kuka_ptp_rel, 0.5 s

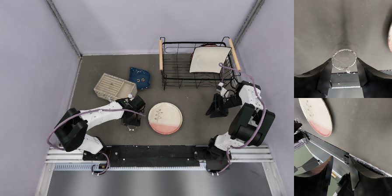R joints -27 85 57 -73 -36 -21, 189 -299 119, 10 61 -79, -14 -78 -62, 37. L joints -48 82 47 -45 -9 -41, 160 134 47, 21 -3 -98, -11 -99 0, 55. Camera -160 18 946, 48 3 -88, 0 -100 -3

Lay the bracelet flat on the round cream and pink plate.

R: GRIP(38.3)
L: PTP_REL {A1 -2.48, A2 3.56, A3 8.42, A4 -5.07, A5 -0.30, A6 -1.41}
L: GRIP(38.3)
